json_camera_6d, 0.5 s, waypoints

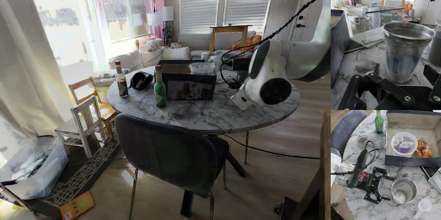R 362 -117 725, 25 -21 94, 97 5 -25, 88. Camera 326, -5 -87 -48
{"arm": {"position": [0.362, -0.117, 0.725], "rotation": [-0.008, -0.976, -0.217, 0.968, 0.047, -0.245], "gripper": 0.088}}

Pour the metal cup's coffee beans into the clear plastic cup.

{"arm": {"position": [0.366, -0.133, 0.684], "rotation": [0.024, -0.976, -0.217, 0.962, 0.082, -0.260], "gripper": 0.088}}
